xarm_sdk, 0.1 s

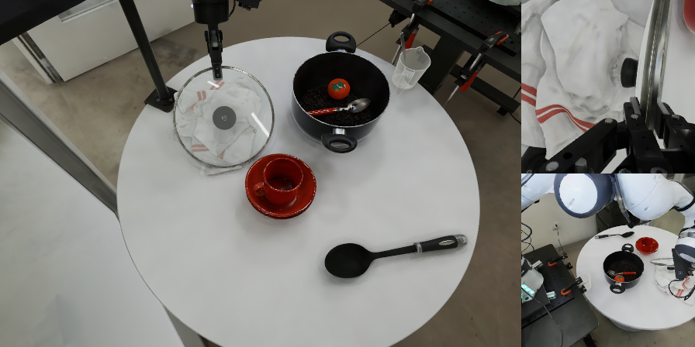R 700 -316 152, 34 41 -85, 45 72 53, 15. Camera 1010 170 758, -30 -33 -90, -73 68 -1
arm.set_servo_cartesian([700.4, -316.2, 151.9, 148.0, 3.4, 145.7])
arm.set_gripper_position(147)

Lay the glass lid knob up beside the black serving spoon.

arm.set_servo_cartesian([712.4, -299.5, 219.8, 160.5, -0.2, 143.5])
arm.set_gripper_position(2)
